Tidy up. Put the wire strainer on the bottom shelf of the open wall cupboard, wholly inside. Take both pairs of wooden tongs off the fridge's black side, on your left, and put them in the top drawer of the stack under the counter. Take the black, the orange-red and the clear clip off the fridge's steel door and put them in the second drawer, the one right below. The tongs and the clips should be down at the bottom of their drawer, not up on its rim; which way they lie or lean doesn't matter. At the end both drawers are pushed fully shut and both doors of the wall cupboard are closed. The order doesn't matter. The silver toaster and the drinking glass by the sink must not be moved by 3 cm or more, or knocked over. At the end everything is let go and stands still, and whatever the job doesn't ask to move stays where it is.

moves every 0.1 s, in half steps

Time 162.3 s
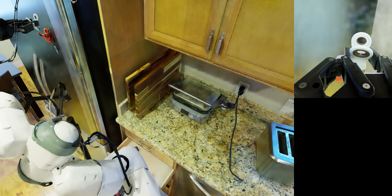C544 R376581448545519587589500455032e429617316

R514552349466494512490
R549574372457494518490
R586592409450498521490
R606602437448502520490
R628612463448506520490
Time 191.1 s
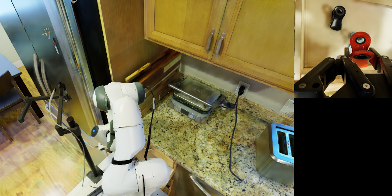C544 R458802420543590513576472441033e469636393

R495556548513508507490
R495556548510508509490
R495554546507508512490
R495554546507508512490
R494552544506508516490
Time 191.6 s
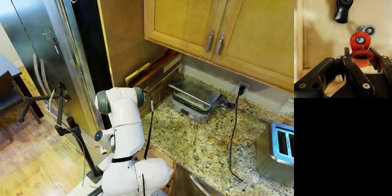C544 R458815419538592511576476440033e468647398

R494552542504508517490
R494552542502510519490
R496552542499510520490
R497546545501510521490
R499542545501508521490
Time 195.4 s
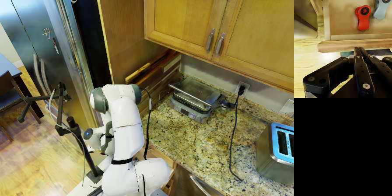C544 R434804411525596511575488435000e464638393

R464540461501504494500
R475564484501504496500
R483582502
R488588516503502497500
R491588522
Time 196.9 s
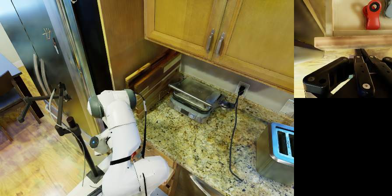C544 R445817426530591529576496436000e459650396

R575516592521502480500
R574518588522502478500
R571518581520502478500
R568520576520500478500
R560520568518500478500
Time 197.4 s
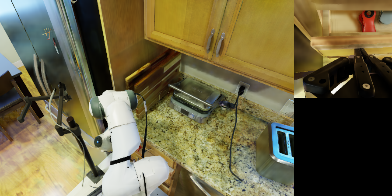C544 R457817438539584538575495435000e460652397

R555520563517500479500
R547520554517500481500
R542520547514498483500
R536520539511500488500
R530520536508500492500
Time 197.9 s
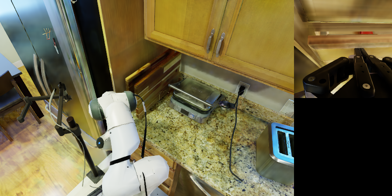C544 R463817445544578544575494435000e459655398

R525518533506500493500
R524518530504500493500
R520518527503500495500
R517518523503500495500
R514518520
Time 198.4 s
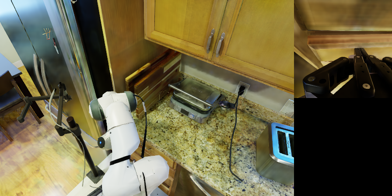C544 R465817447545577544575494434000e459655398

R512518517
R512518517
R512518517
R512516517
R512512517
R510506517
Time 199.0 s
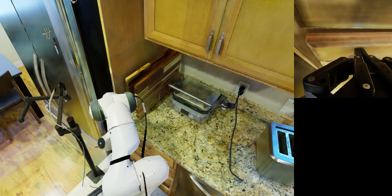C544 R465819447545577544575494434000e459657398

R510504517
R510502517
R501490504
R490480491
R475464475500500498500
R462450460
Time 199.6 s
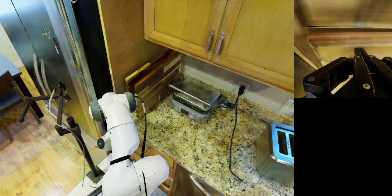C544 R464819447546576545576494435000e458656398

R450426441489504503500
R444410425480506507500
R448390418470508513500
R450378416463508518500
R464370419460508521500
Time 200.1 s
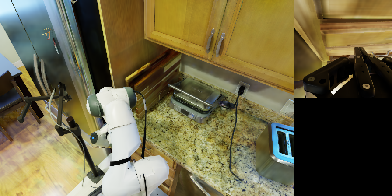C544 R455806440543583536573491432000e460643394

R477366426462506522500
R489366434469504519500
R495366437473502518500
R498368440477502517540
R501368445482500516540
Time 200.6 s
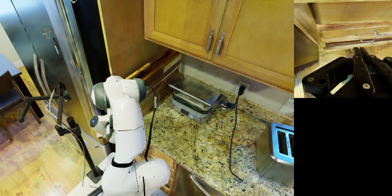C544 R454785435536591521571488430007e471624386

R504366450484500515540
R505366454487498513540
R504366456488498514540
R504368458489498512540
R504370460491498512540
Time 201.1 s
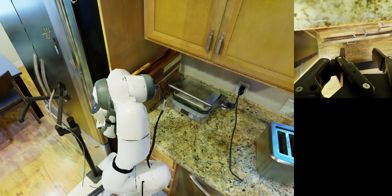C544 R456763433532594515569488429051e479608371

R505372462491496510538
R508372465491496510530
R510372465492496508521
R512390466493496504512
R512408468495494503500
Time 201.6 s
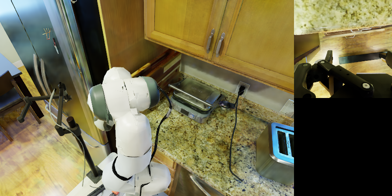C544 R457743432526596511570489429085e481598353

R507442469496494501500
R503466470496494501500
R501484471
R498492475
R497494477
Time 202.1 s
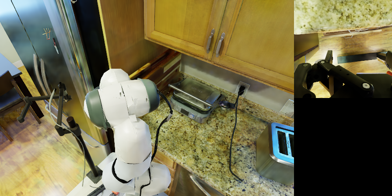C544 R458738430526596511570488430085e480595346

R497492479
R498492483
R498492489
R501494494
R500496498
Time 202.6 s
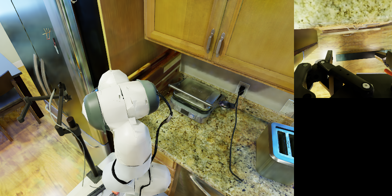C544 R458737428525596510572488431085e480595344

hold
hold
hold
hold
hold
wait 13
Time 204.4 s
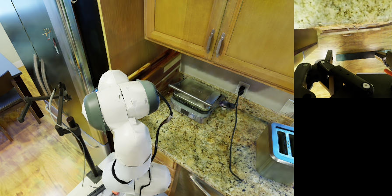C544 R458737428525596510572488431085e480595344

hold
hold
hold
hold
hold
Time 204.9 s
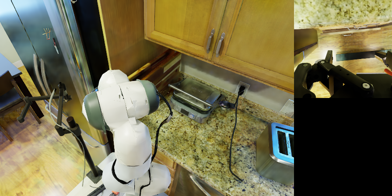C544 R458737428525596510572488431085e480595344

hold
hold
hold
hold
hold
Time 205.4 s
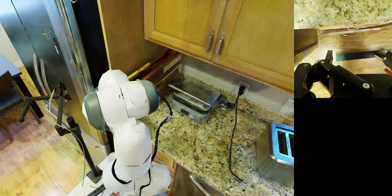C544 R458737428525596509572488431085e480595344

hold
hold
hold
hold
hold
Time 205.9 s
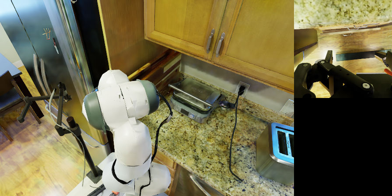C544 R458737428525596509572488431085e480595344

done
